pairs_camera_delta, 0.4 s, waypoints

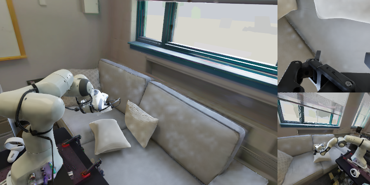R -320 177 1591, 9 53 85, -94 32 -10, 79. Camera 1059, 4 -89 -45

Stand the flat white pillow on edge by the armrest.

position x=+11 y=+52 z=+15 rotation rx=-0.2 ry=+0.0 rz=+0.3 grip=-1
